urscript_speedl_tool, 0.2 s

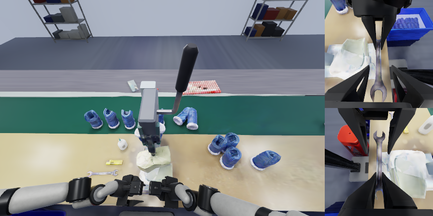R -30 654 76, -66 75 4, 6 -1 100, 13. L -99 646 75, 70 71 -5, -6 -1 -100, 54. Camera 739, -1 76 65, 100 2 0

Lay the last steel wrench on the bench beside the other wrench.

speedl(in_tool([0.006, -0.001, 0.005, 0.00, 0.00, 0.00]), a=5) # right
rq_move(255) # right
speedl(in_tool([-0.001, -0.001, 0.002, 0.00, 0.00, 0.00]), a=5) # left
rq_move(100) # left
